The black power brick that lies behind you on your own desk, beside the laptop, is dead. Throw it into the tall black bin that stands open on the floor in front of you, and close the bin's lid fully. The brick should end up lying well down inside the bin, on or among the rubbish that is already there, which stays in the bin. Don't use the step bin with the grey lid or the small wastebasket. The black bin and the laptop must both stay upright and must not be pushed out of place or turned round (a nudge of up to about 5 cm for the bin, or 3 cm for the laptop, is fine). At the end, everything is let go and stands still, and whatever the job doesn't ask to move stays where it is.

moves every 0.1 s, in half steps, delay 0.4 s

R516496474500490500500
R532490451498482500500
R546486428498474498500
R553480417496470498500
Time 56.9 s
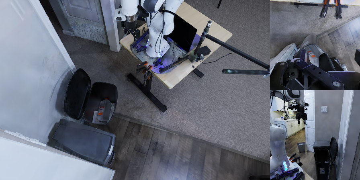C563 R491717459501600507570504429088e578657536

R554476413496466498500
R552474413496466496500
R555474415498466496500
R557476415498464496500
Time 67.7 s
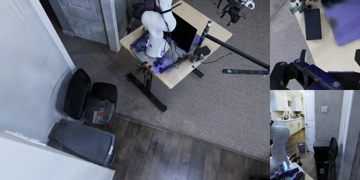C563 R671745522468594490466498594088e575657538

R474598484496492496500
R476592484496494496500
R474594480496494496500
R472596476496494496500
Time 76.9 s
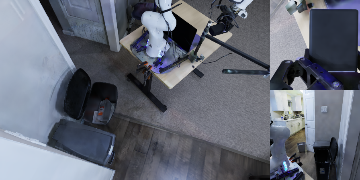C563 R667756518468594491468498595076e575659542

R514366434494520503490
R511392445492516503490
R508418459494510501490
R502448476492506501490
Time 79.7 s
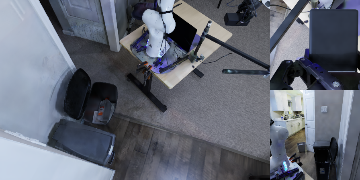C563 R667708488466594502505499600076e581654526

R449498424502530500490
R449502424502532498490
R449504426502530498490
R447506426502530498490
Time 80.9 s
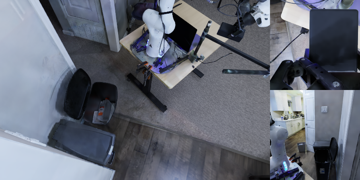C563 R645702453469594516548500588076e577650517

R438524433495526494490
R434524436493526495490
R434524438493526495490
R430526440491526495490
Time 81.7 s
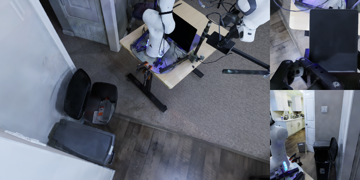C563 R625705433477595523570499571076e574648514

R419528453488522497490
R416528455488520497490
R412530458488518497490
R412528460486516497490
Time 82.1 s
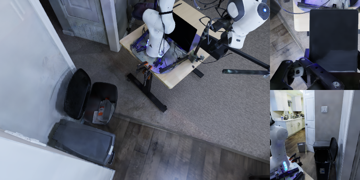C563 R614707425481595525579499562076e572647513

R408530462486516497490
R404530464486516497490
R405530466486514497490
R403530469486514497490
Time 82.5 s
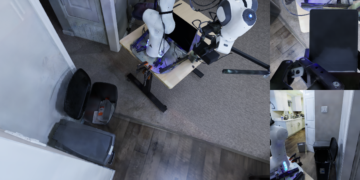C563 R602710419486596524585500552076e572647514

R401530471486514499490
R401528473486514499490
R399530475486512499490
R398532477486512497490
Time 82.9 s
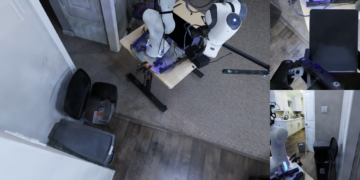C563 R589713414489597522590500543076e572647515

R400532481486512497490
R398534485486512499490
R398534487486512499490
R401536489486510499490
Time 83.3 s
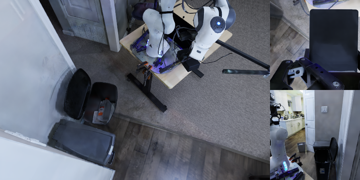C563 R576716410492598520594500535076e572647516

R401536493486510499490
R399538495486510499490
R401538497486510501490
R400540501486510501490
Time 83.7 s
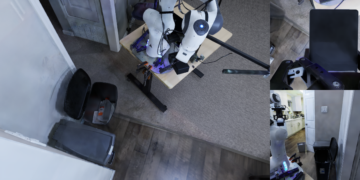C563 R562720408495598517596500527076e572647516

R400542503488510501490
R402542505488508501490
R402544509488508501490
R402546509488508501490
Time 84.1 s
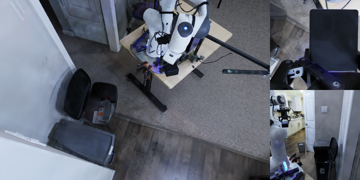C563 R549725407497599514598500520076e571647515

R407546510488508501490
R407548512490506501490
R407550512490506501490
R409550512490506499490
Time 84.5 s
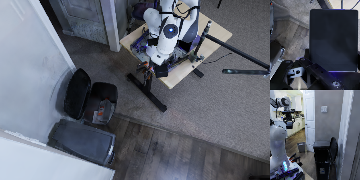C563 R535730407499599512599500513076e571647514

R409552514490506499490
R409552518490504499490
R411552518492504501490
R411554520492504501490
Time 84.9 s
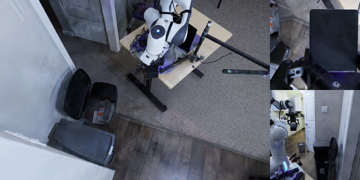C563 R522736409499600509600500508076e570646512

R412556522492504501490
R414556524492504501490
R414558526492504501490
R416558528492504501490
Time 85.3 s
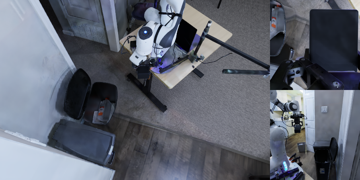C563 R509742411500600506600500503076e567644508

R422554527494502501490
R444544521
R453538518494500503490
R461534514494500503490
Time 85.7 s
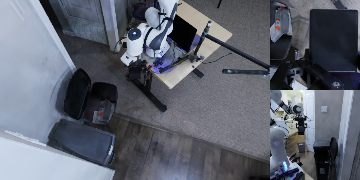C563 R497749414501600505600499499076e562643504

R463530515494498505490
R465528517494498505490
R469526517494498503490
R475524514
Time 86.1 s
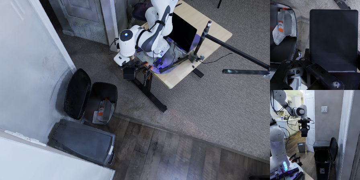C563 R488754417502600504600498496076e557642501

R479522514
R479520514496498504490
R481520514496498504490
R481520514496498504490
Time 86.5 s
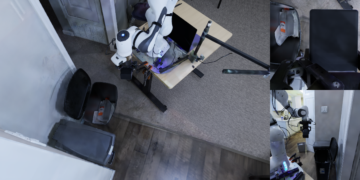C563 R483757418502600503600498494076e554641499

R487516511496496504490
R491514509496496504490
R495512509496496502490
R495510509496496502490
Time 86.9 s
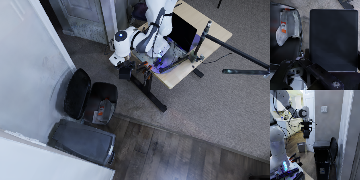C563 R481759419502600503600498494076e552641498

R495510509496496502490
R497508508496496504490
R499508506
R501506506
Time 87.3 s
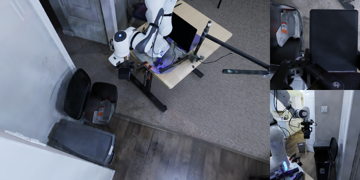C563 R480759420502600503600498494076e551641498

R502502504
R504498502
R504494500
R504494500
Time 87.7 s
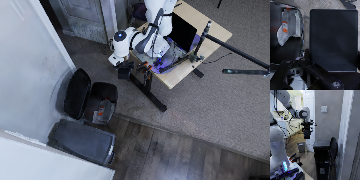C563 R479761420501600502600499495076e551641498

R504494500
R504498500
hold
hold
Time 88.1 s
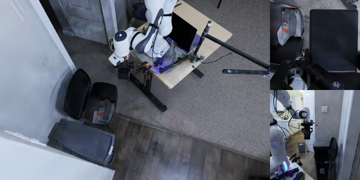C563 R479761421500600501600500495076e551641498

hold
hold
hold
R482524496
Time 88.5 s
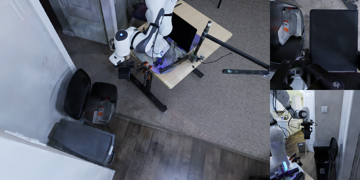C563 R479760421500600501600500496076e552641498

R463548493
R447568493500504500490
R435586492
R429594490
R428594486502506498490
R428592480500506498490
R428588476500506498490
R430588476
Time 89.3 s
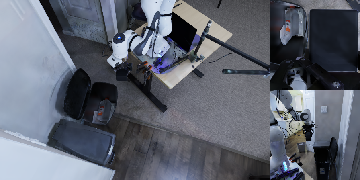C563 R474768421498600500600502495076e545641495

R430590476500506498490
R432592476500506498490
R432592476500506498490
R434594476
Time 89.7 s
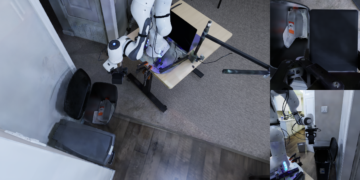C563 R465780421498600501600502494076e530642488

R434594476498506498490
R435594474
R437596473498506500490
R439598473
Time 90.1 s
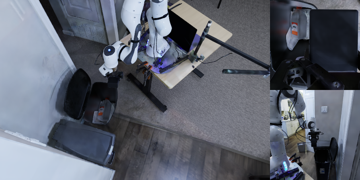C563 R456792420498600501600503492076e515647482

R443600473
R445600473
R446602475500504500490
R446602475
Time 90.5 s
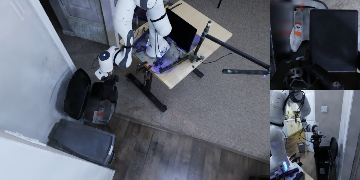C563 R447803419497600501599503490076e503654477

R446604477500504502490
R448606477
R450606478498504502490
R452608480
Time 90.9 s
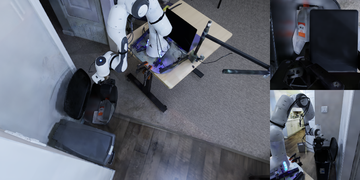C563 R439816418497600501599503489076e493663472

R454610482
R454612482500504502490
R460614483
R467618485
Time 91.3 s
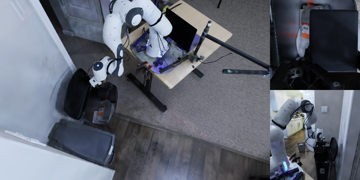C563 R432828417496600501599504487076e485674467

R473618486
R477620490498502502490
R481622492
R483622493498500504490
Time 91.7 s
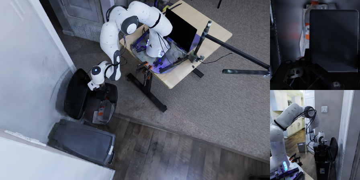C563 R426841417496600501599504486076e479685464

R485624493
R485624493
R487624493
R486624495
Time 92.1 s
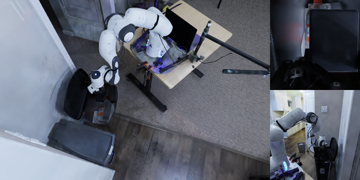C563 R422855417495600501599505485076e474698461

R486626495
R486626497
R486628497
R488628499498500502490
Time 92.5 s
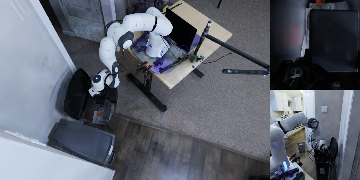C563 R420869418494600502599506485076e472712459

R488622499
R492600501
R494590501
R496578502
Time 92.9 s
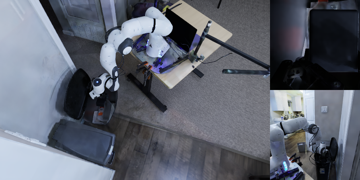C563 R418884418493600502599507485076e472726459

R498572504
R502566504
R505562506
R509556505
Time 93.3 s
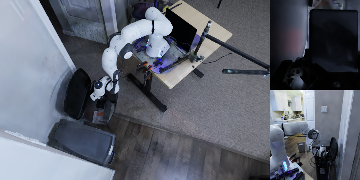C563 R416895418492600501599508485076e473739460

R510552505
R510550505
R512550503499502494490
R512548505499502494490
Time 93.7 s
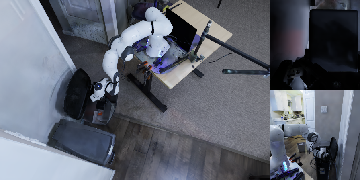C563 R414901418491600501599509486076e475746461

R514542505497502494490
R516536505497502494490
R517532507497502494490
R517528507499504492490
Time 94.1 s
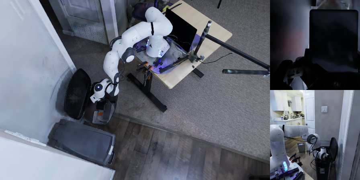C563 R413904418490600502599510486076e476751462

R517526507499504492490
R519526506499504492490
R516524505497502494490
R510518505
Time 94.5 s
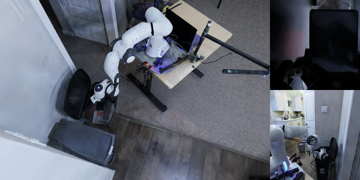C563 R413905418490599502599510487076e477753463

R504510504
R502504504
R504502504
R508504503
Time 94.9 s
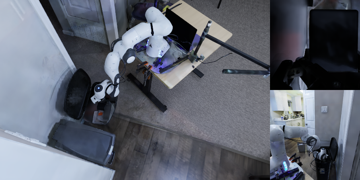C563 R415908419492600501599508486076e477755464

R508502501
R506502499
hold
R498496498
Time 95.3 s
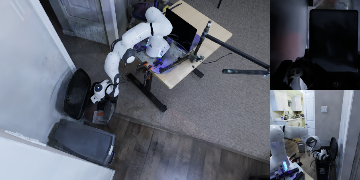C563 R414908419493600501599507485076e477757465

R496494498
R496494496
R496494496
R496494496500500502514
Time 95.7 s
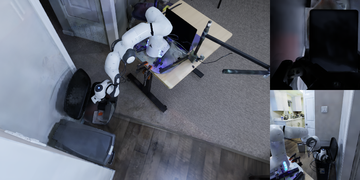C563 R416910419493600501599507485076e478757465

R496494498500500502512
R498494498500500502512
R500496500500500500505
R506502503
R509506509
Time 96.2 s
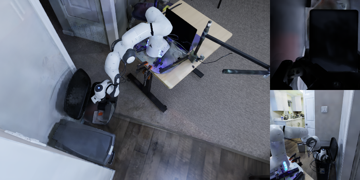C563 R415909419493600501599507485079e478757465

R509508509
R507506509
R505504506
R502502504
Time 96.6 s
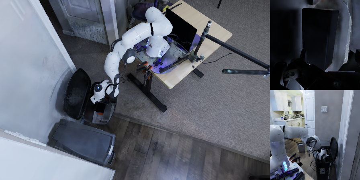C563 R414908418493600500599507485088e477756464

hold
R508456499
R514412497
R518368494
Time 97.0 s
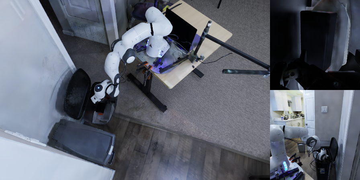C563 R415909419493600501599507485088e477756464

R524336496
R528318498
R531362505
R535362507504502500500
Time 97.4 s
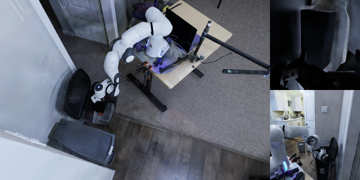C563 R415905418492600499599507486088e476750463

R535362507504502504500
R530348501505502506500
R524332494505502508500
R519324488503502510500
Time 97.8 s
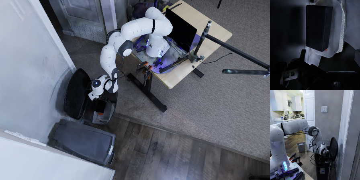C563 R415883416492600499599507486088e472728459

R513322487503502514500
R507324487505500516500
R501328486506500518500
R495332484506500518500
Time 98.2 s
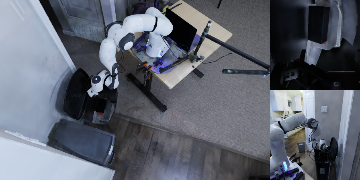C563 R416864414490599500598510485088e474709457

R489336487508502517500
R481338488508502517500
R469342489508502519500
R461346489508502519500
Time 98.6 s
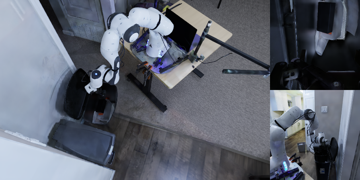C563 R414839410481598500597519486088e482689456

R449352493508502517500
R439358495508502517500
R425364497507502515500
R411368496507500515500
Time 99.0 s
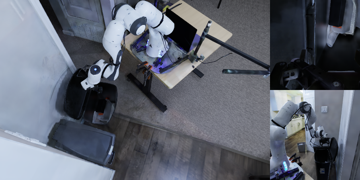C563 R408816407471596502595529486088e491675457

R399374497507498513500
R391378498507498509500
R418418499507498505500
R447454497
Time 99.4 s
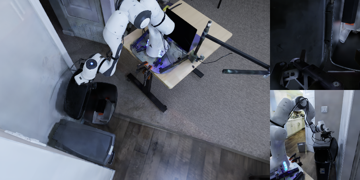C563 R399795407464593504592536485088e497667461

R477486490
R493500487
R495504486
R491502489
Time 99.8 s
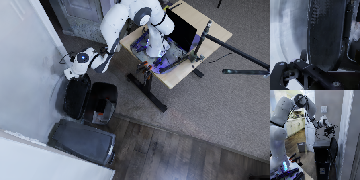C563 R386778408458591506589542485088e497664464

R488502495
R490502499
R494502501
hold
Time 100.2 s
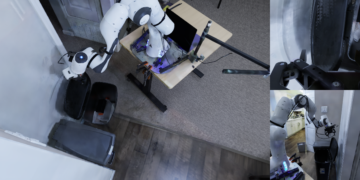C563 R385777407459591506590541486088e497664464

hold
hold
hold
hold
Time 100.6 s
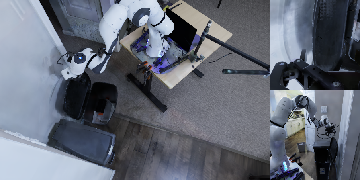C563 R384777406459591506590541486088e495666464

hold
R476512504
R449526509
R449526509
R450550506
R458568500
R469580493
R477588488
R482574483494498503500
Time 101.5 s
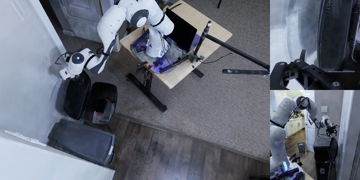C563 R379779408459591507590542487088e493669463

R487556485494498505500
R497530484495500507500
R505510488495500507500
R527496486495502510500
